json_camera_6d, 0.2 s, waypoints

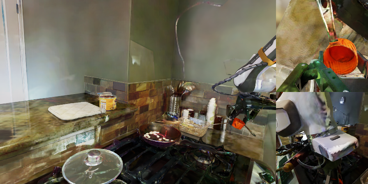R 490 155 816, -3 89 45, -100 -6 5, 58. Camera 413, 6 -98 -18
{"arm": {"position": [0.490, 0.155, 0.816], "rotation": [-0.074, 0.451, -0.889, -0.997, -0.063, 0.051], "gripper": 0.058}}

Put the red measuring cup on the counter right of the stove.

{"arm": {"position": [0.520, 0.178, 0.821], "rotation": [-0.041, 0.476, -0.878, -0.998, -0.060, 0.014], "gripper": 0.018}}
